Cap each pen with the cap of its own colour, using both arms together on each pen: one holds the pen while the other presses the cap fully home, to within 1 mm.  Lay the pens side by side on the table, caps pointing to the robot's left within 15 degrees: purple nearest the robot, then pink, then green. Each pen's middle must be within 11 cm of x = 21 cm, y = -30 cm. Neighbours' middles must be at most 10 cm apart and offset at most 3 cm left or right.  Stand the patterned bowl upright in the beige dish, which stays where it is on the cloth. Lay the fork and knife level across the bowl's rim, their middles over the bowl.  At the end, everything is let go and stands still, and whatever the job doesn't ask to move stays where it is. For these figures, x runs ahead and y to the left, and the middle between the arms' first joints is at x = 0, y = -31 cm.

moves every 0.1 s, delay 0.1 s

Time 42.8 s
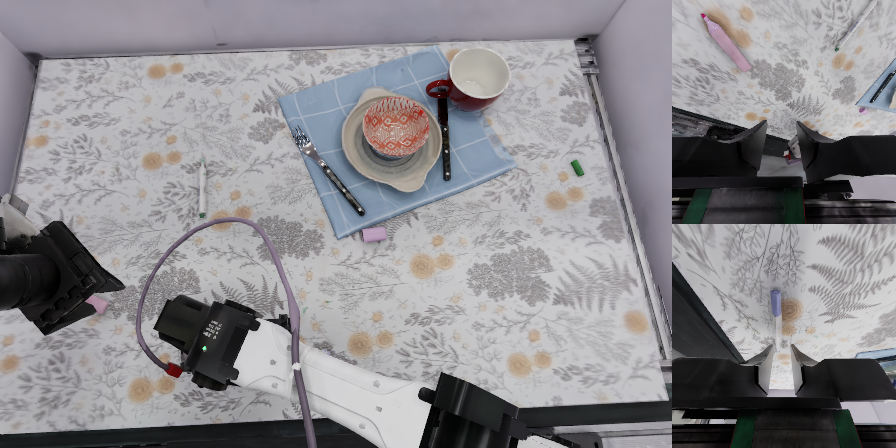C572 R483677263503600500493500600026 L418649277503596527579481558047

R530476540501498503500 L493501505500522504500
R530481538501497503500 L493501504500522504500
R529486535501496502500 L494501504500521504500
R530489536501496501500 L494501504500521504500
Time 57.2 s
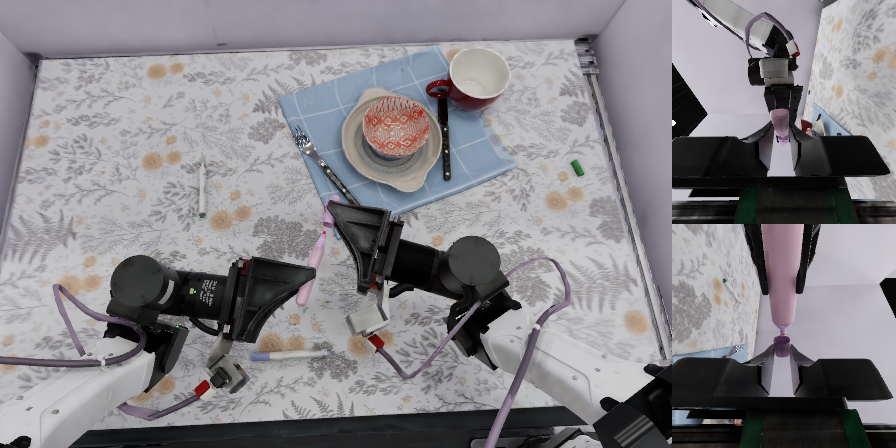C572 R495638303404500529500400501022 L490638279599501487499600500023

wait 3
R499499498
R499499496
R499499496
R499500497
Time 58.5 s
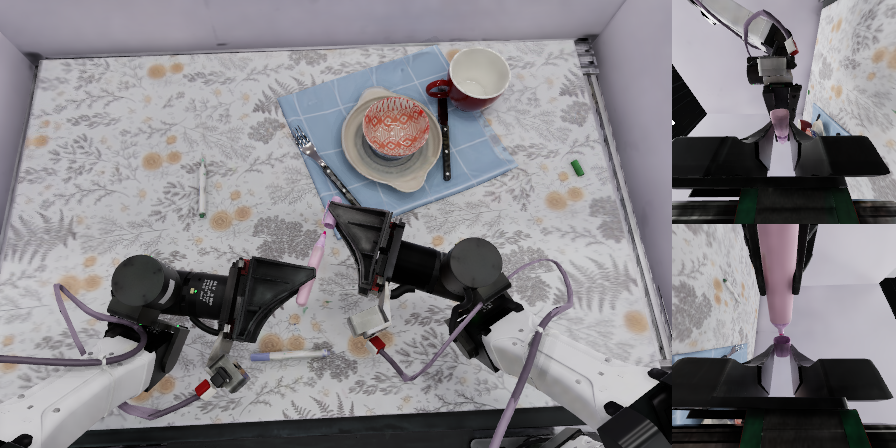C572 R496638303404500529500400501022 L490638280599501487499600500023

hold
hold
hold
hold
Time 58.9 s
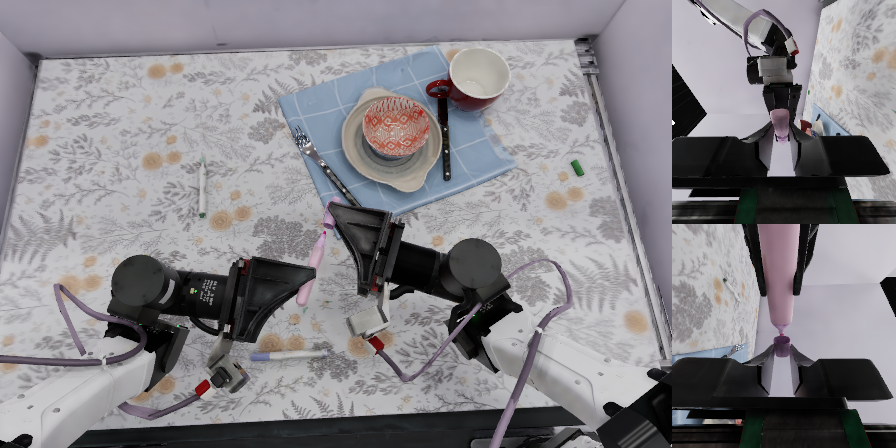C572 R495638303404500529500400501022 L490638279599501487499600500023

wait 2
R496500497500498500490
R493500494
R491500492500496500490
R493500494
R496500494
R496500493
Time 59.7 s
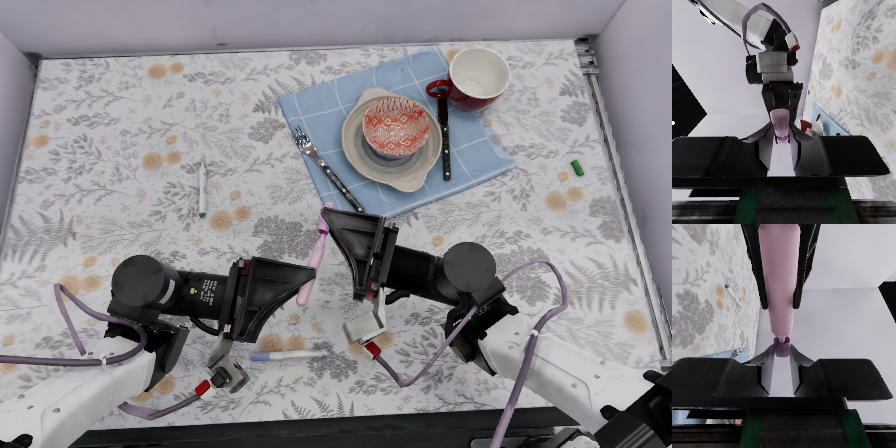C572 R493638301404500527500400501022 L490638279599501487499600500023

R497500494
R497498493
R496496491
R496496490
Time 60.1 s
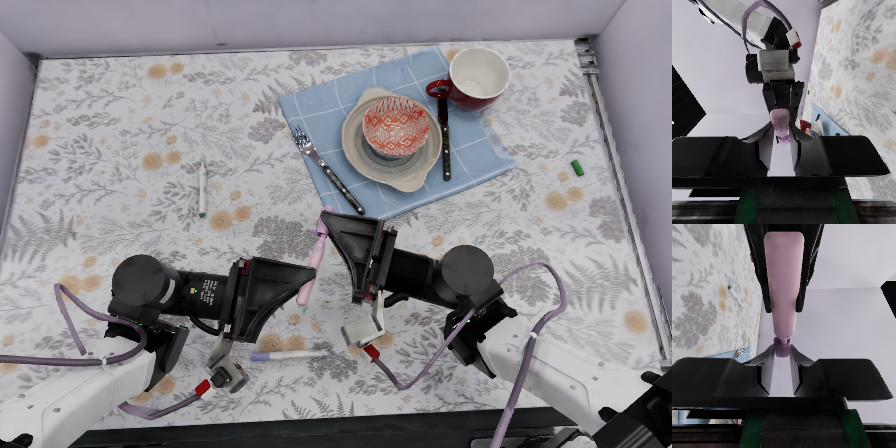C572 R493639299404501527499400502022 L490638280599501487499600499023

R496496492
R497497495
R498497496
R497497496
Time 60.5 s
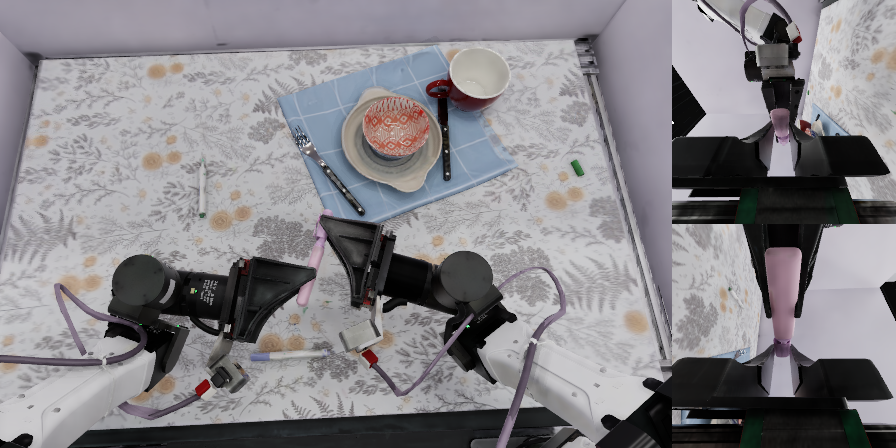C572 R493639298404501528500400502022 L490638279599501487498600499023

R497497496
R498497496
R498497496
R498497497
R498497496501500500490 L500499501
R498497495501502500490 L501499502
R497498494 L501499503
R497499494 L501499504
R495500493500498500490 L501499506500498500490
R495500494500497500490 L501498508500497500490
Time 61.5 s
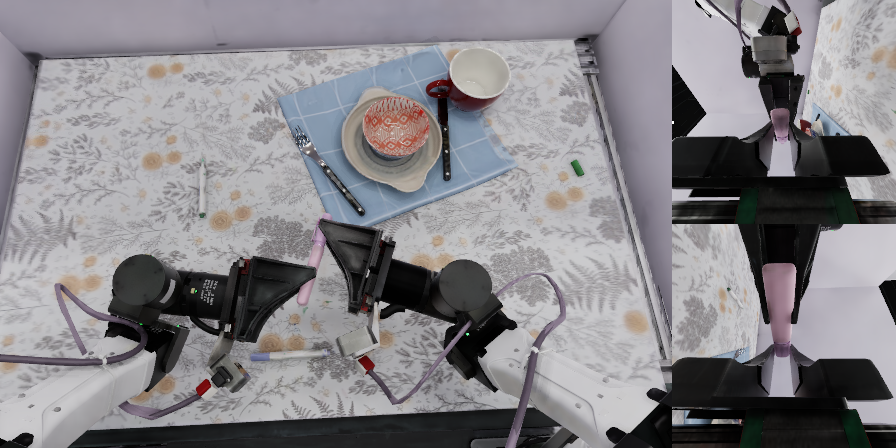C572 R492638297405501530500400502022 L490638280599501488498600499023

R495500493500496500490 L501498508
R495500494500496500490 L501498507
R495499494500496500490 L501498507
R495499494500496500490 L501498507
R495500494500496500490 L501498507
R495500494500496500490 L501498507
R495500494500497500490 L501498507
R495500494500497500490 L501498507
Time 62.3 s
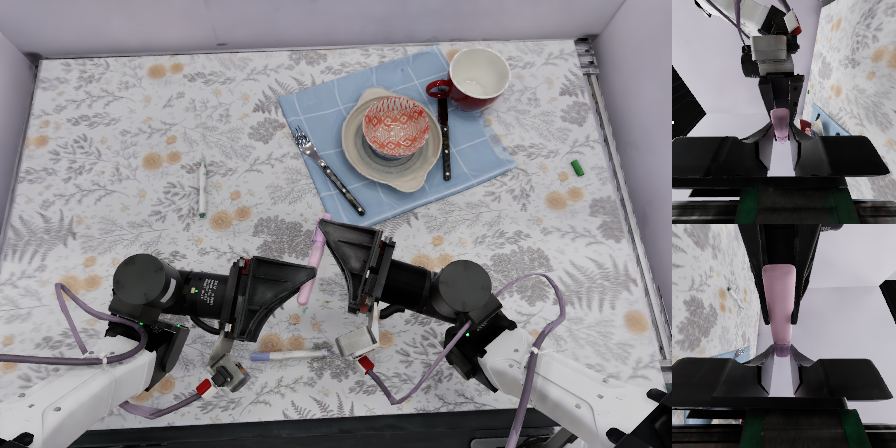C572 R492638297405501530500400502022 L491638280599502488498600499023

R495500494500497500490 L500498506
R495500494500496500490 L500498506
R490500485500492500490 L499497513500494500490
R485500476500487500490 L498497520501490500490
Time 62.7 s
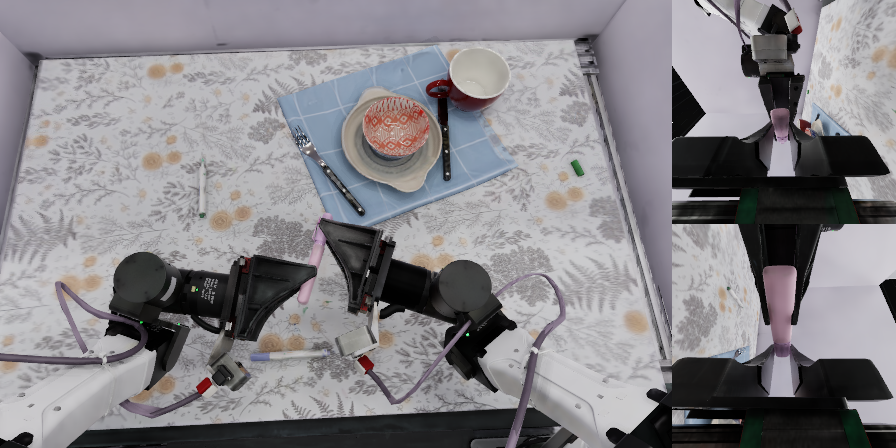C572 R492638297405501531500400502022 L491638280599502488498600499023

R480501466500482500490 L495496529501486499490
R477501458500477500490 L493495535501482499490
R474502451500474500490 L491494540501479499490
R471502443500470499490 L491493545501476499490
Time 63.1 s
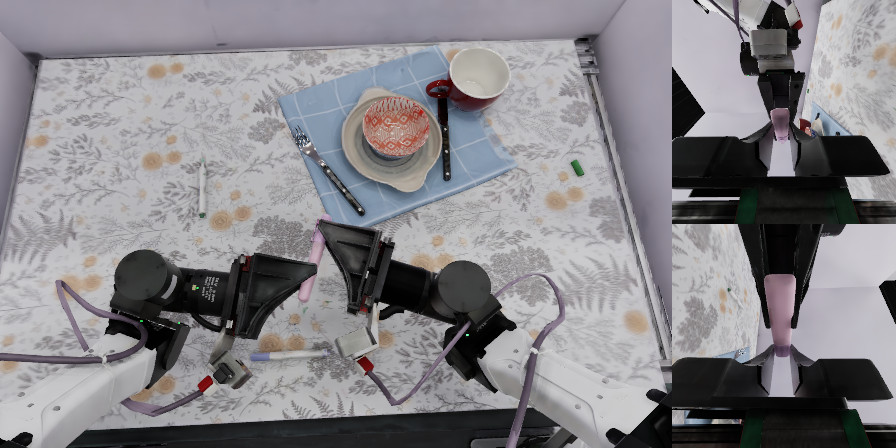C572 R492638297405501530500400502022 L491638281599502488498600499023

R472502444500470500490 L491494544501477499490
R472502444500470500490 L491493544501477499490
R476501453500475500490 L493494536501481499490
R479501463500480500490 L495495529501485499490
R483501469500483500490 L497495523501488499490
R485500475500486500490 L498496519501490499490
R487500479501488500490 L498496515501492499490
R489500482500490500490 L498497514501493499490
R490500485500491500490 L498497512500494499490
R492500487500493500490 L498497510500495499490
R493499490501494500490 L499497508500496499490
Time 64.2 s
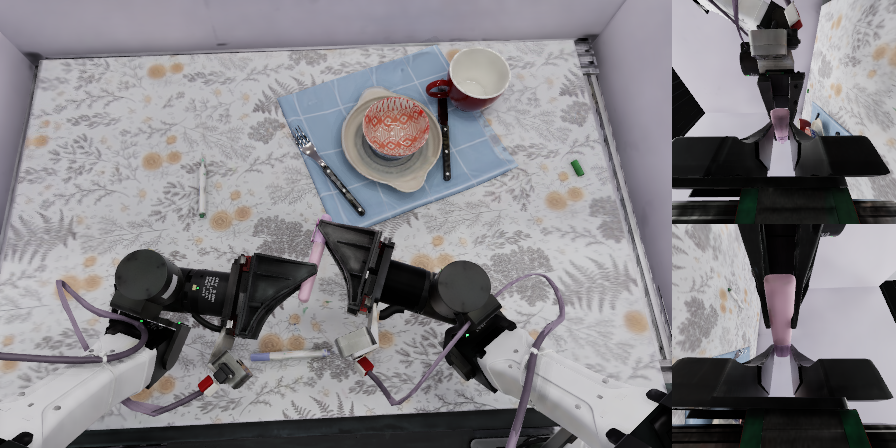C572 R492638297405501530500400502022 L491638281599502488498600499023

R495499492501495500490 L499497505500497500490
R496499495501497500490 L499498503500498500490
R496499495 L499498502
R496499495501497500490 L499497503
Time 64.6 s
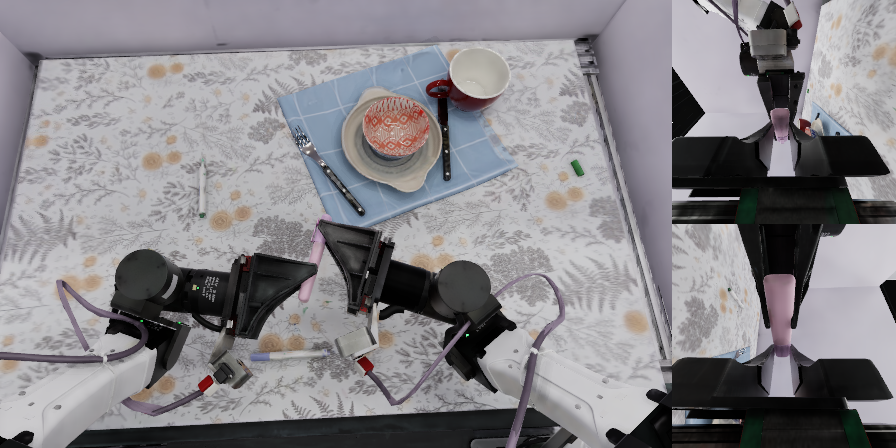C572 R492638297405501530500400502022 L491639281599502488498600499023

R496499495501497500490 L499497503
R496499495501497500490 L499497503
R496499495501497500490 L499497503
R496499495501497500490 L499497503
R496498495501497500490 L499497503
R496499495501497500490 L499497503
R496499495501497500490 L499497503
R497499495 L499497503
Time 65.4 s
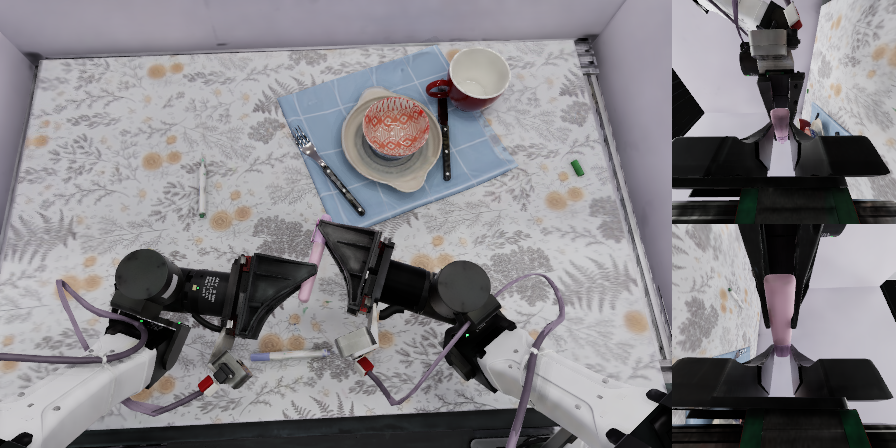C572 R492638297405501530500400502022 L491639281599502488498600499023

R497499496 L499498503
R499499499501499500526 L500498500500500499490
R501498502501500500526 L500498497500501499490
R501498502501500500524 L500498497
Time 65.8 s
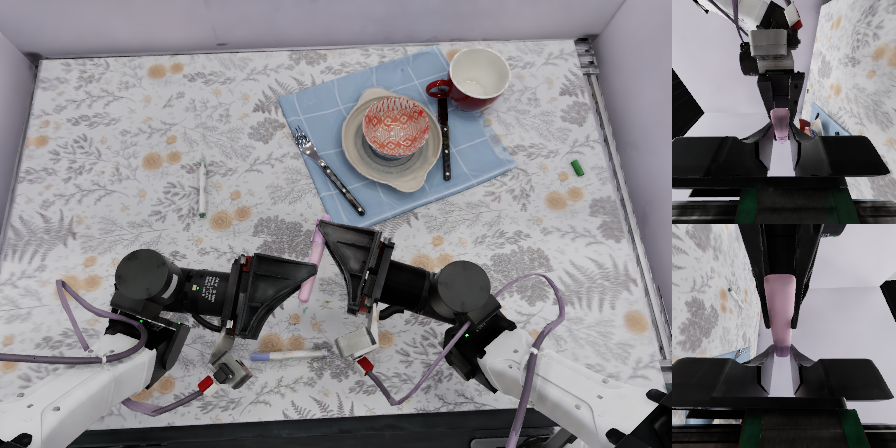C572 R490638294403501525499400502045 L491638282599502490498600499023

R508498512501506500500 L500499494
R518498517501509500500 L500500493500503500490
R524498517501510500500 L500501492500504500490
R532498514500511501500 L500500492500504500490
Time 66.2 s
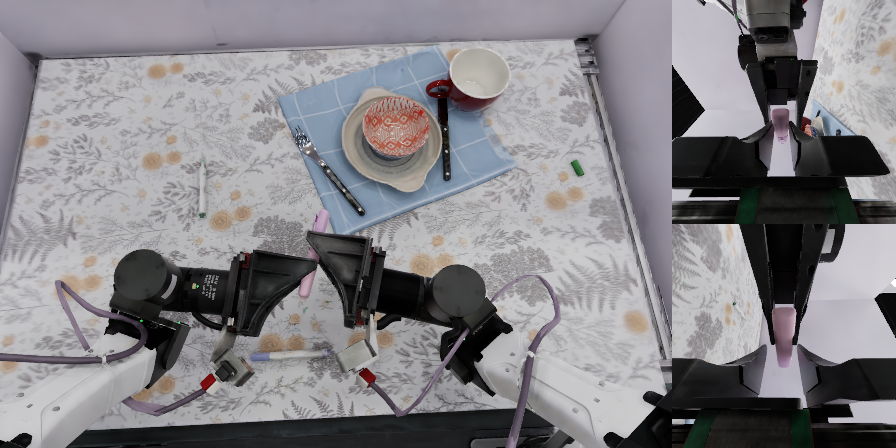C572 R489638291402501520500400502047 L491638282600502491498600498023

R539500512499512500500 L500500492501504500490
R545501514493518501500 L500503492498501503490
R546501515487522502500 L499506492496497506490
R551506519481526503500 L499511492493492511490
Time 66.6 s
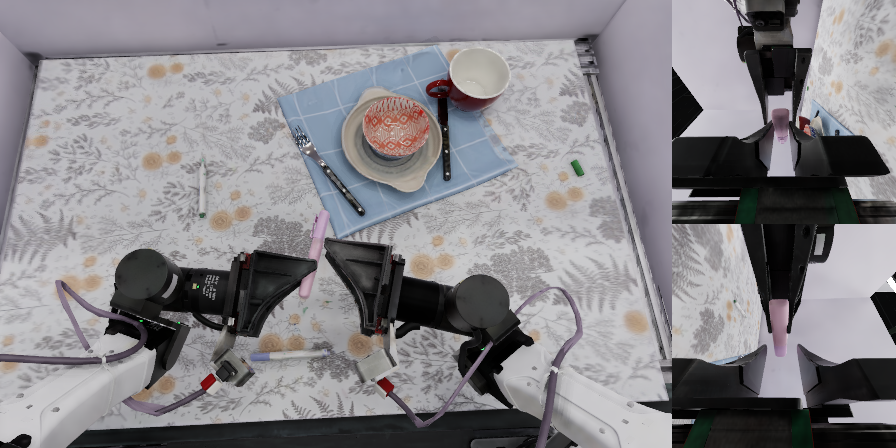C572 R496636287402499522501400503047 L491638281600503491496600497023

R558514526476530503500 L497516493490487515490
R565523535473533502500 L497526496486483518490
R568528538471534501500 L495533498484481520490
R567529540470533501500 L494536500483480521490
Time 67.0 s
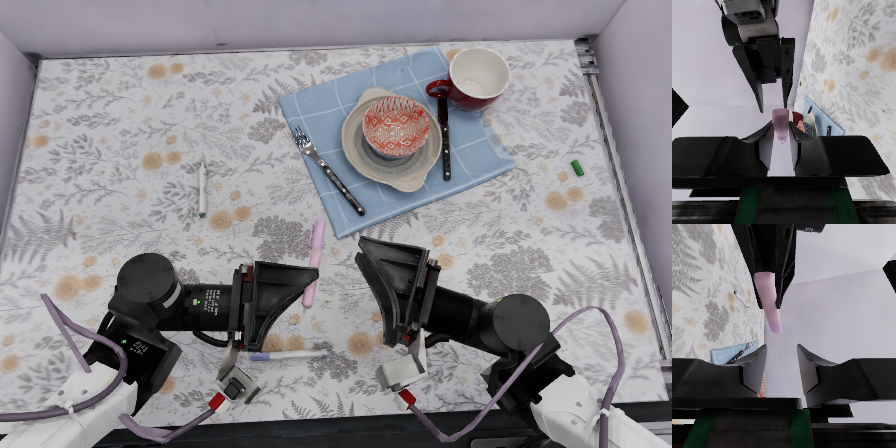C572 R508635290407501537507402518047 L491639279599514502486598489023

R567531539470533501500 L493536500483479522490
R567533539470532502500 L492533501484479522490
R566532538470532502500 L492529501485479521490
R566527538472532503500 L490527502484478520490
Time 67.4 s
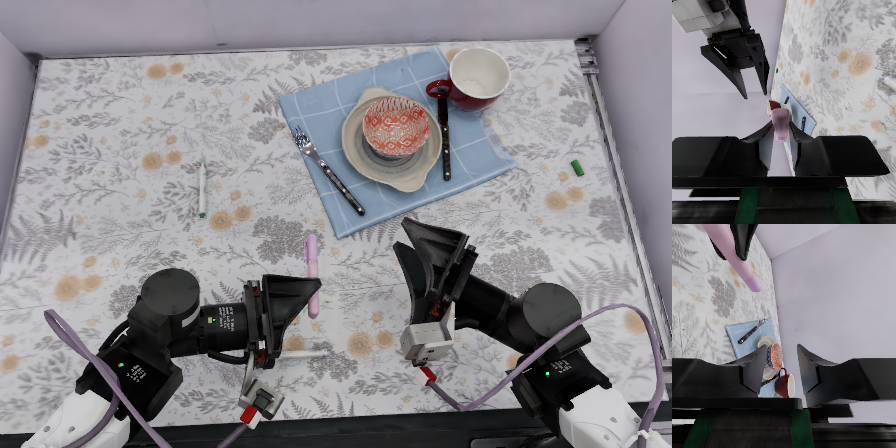C572 R522641297416511554513409540047 L491647277593535515471591471023

R565520538474532503500 L489526502484478520490
R565517537475531503500 L489525502484477520490
R566518536475531502500 L489523502485477520490
R567521534474531502500 L489523501486477519490
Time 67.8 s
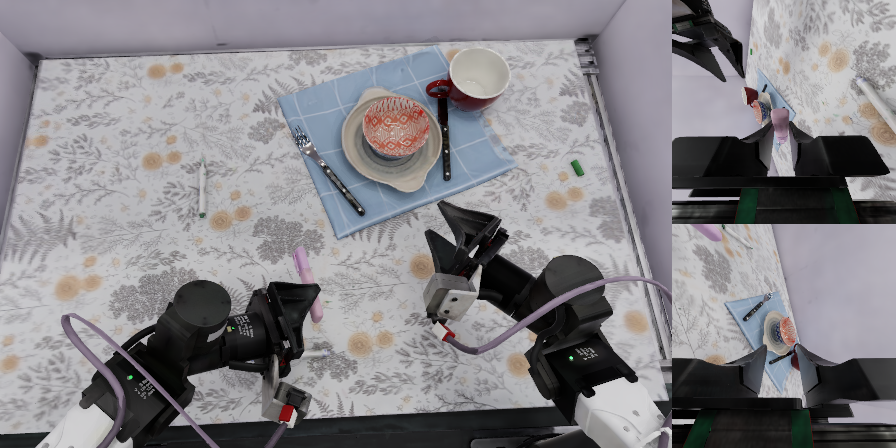C572 R535644305427522565525420554047 L491653276581554524461580453023

R567525532473531502500 L488525501485477519490
R568526529473531502500 L488527501485476520490
R569525528473531502500 L488526501485476520490
R569524526473530502500 L488524500486477519490
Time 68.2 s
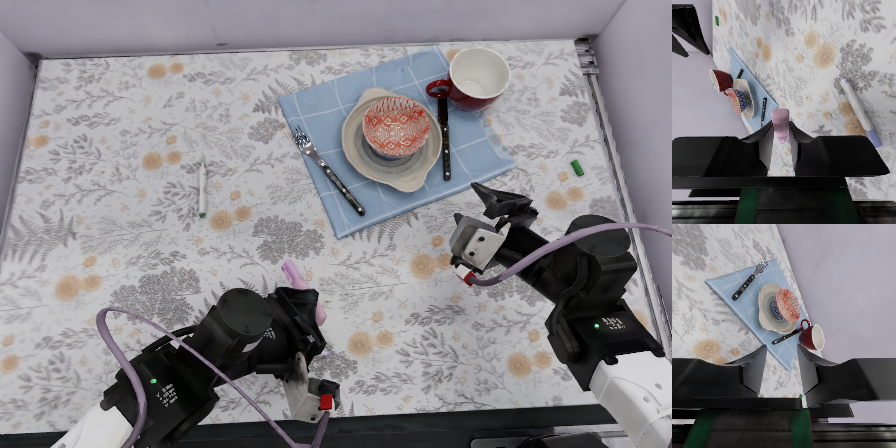C572 R546647312438533571536432563047 L490658275567569529458567438023

R570524524474530501500 L487523500486477519490
R570525522474530501500 L487523499486477519490
R570526520473530501500 L488522497486477519490
R570526519473530501500 L488522496486477519490
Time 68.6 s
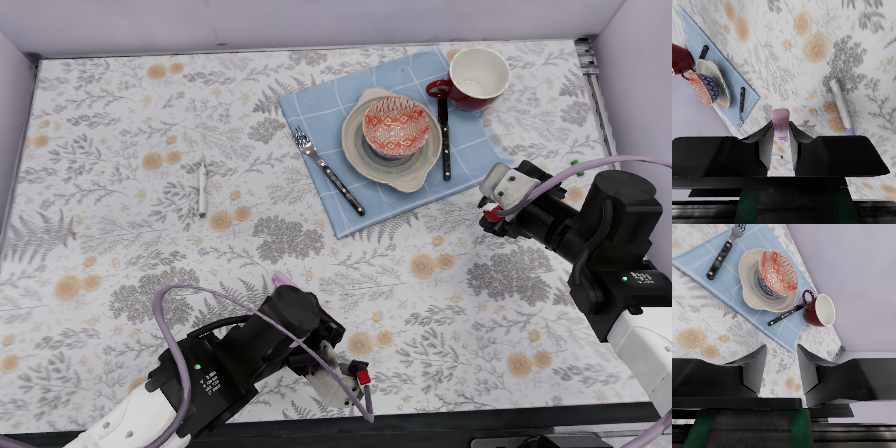C572 R559651320450547573551447568047 L489664275547583530460550423023

R571525517473530500500 L487522495486477519490
R571525515473530500500 L487522494486477519490
R571525512472530500500 L487522493486478520490
R572525511472529500500 L486522492486478520490
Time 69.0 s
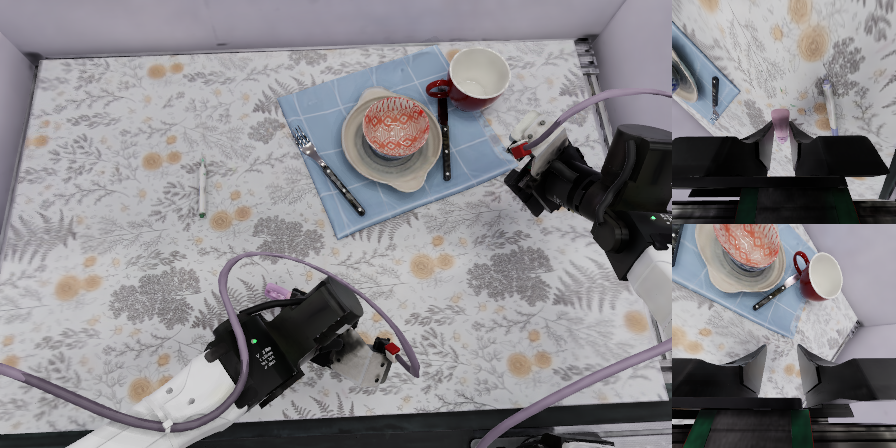C572 R571655329462561570565464567047 L489670274527593525469533411023

R572526508472529500500 L486521492486478520490
R571526505471529499500 L485521491486478520490
R570527503471529499500 L485520491486479521490
R570527501470528499500 L485520490486479521490
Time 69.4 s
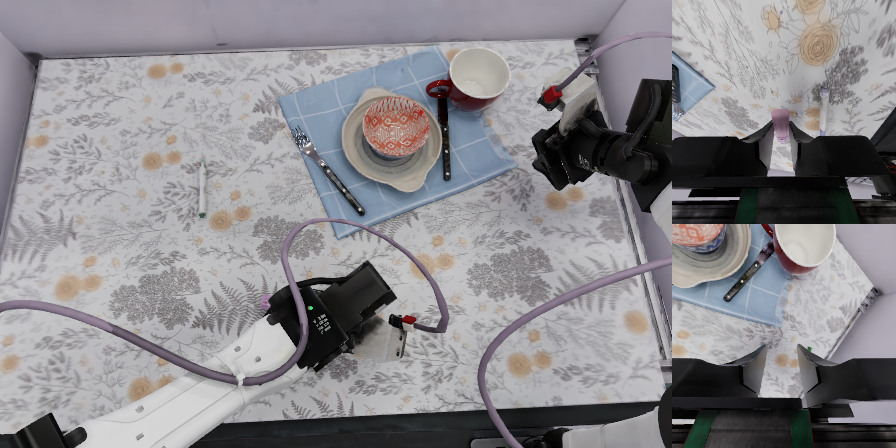C572 R586659338473575561579481558047 L488676274505599514485515402023

R567527497471527499500 L485518489486481520490
R557525490475523499500 L484513489489485516490
R551525484477521498500 L484510490491488513490
R545522483479519498500 L484507491493491510490
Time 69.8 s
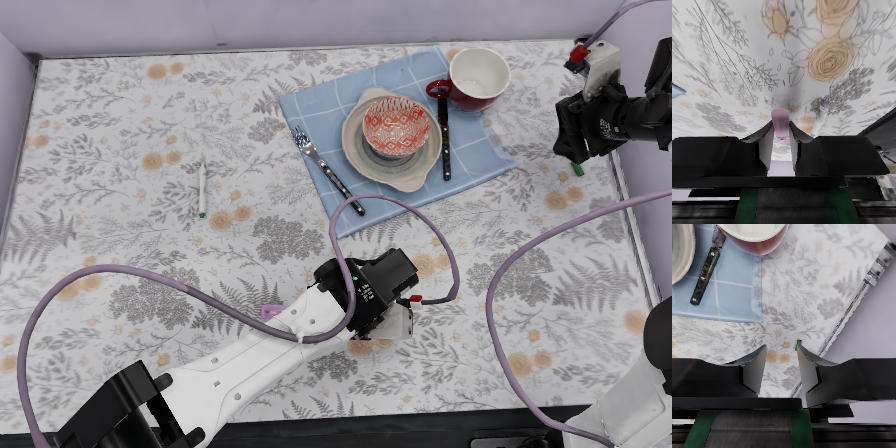C572 R596662344479583551587491549047 L488681274491600505497505400023

R545519487481517497500 L487507494494493509490
R545519487482516497500 L489508495495494507490
R542519484483515496500 L489507496495495507490
R537517481485513496500 L490505496496496505490
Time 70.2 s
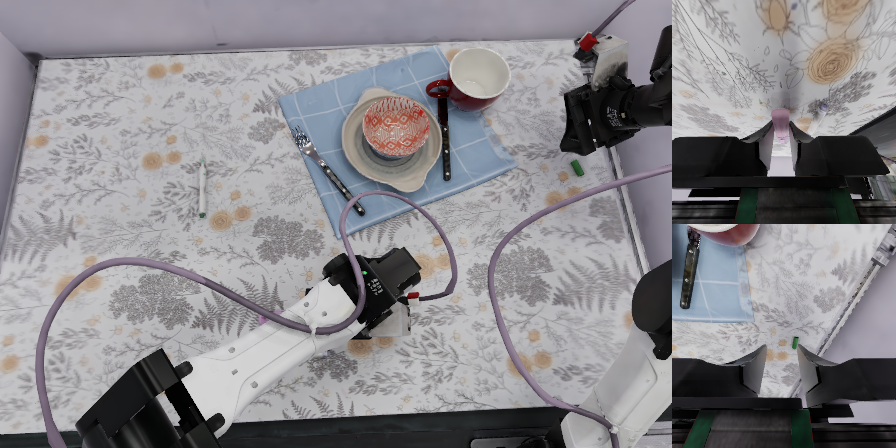C572 R601665347482588543591498541047 L487683272486599501502501400023

R533516480487512495500 L490504497496496505490
R532516481488511495500 L491505497497497504490
R533517484489511495500 L491506497497497504490
R534519487489511495500 L491507497497498504490
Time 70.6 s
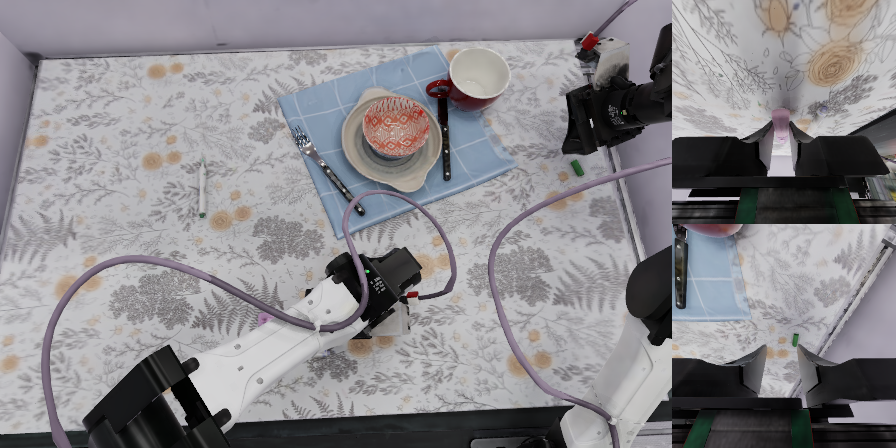C572 R602667346482590539592501538047 L487683272485599500503500400023

R534520486488511495500 L491507497497498503490
R533517485489511495500 L491507498497498503490
R532513483490510494500 L491506498497498503490
R531511481491509494500 L491506497497498503490
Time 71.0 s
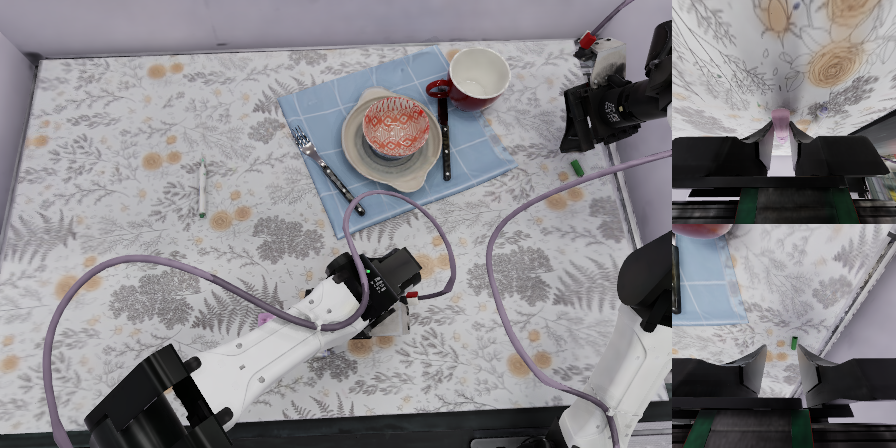C572 R603670347483592536593503536047 L487684272484599500503500400023

R531509483493508494500 L491506497497498503490
R531508484493508494500 L491506497497498503490
R531508484493508494500 L492506497497498503490
R529508485494507494500 L492505497498499503490
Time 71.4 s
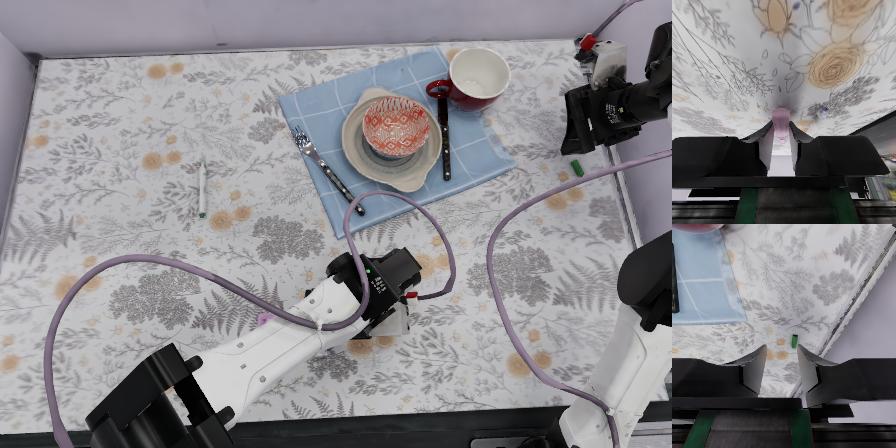C572 R605670346485592535594503533047 L487684272484599499503500400023

R521507489495505495500 L493503497498499502490
R510505494497502496500 L494501497
R501504498 L494501497
R498503500 L495501497
